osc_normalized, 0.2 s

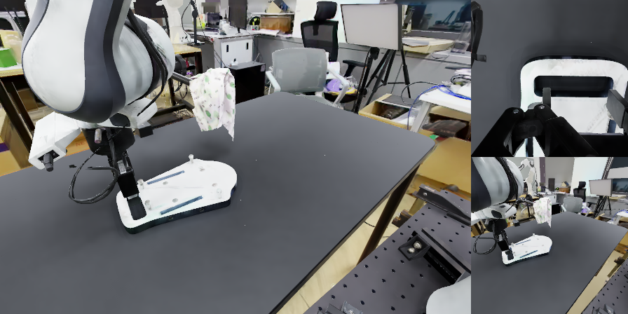R 512 290 55, 0 -1 -100, 100 -4 0, 62. Camera 86 308 384, 69 -46 -55, -56 -83 -1

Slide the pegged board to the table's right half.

[0.000, -0.006, -0.079, 0.000, 0.000, 0.000, -0.43]
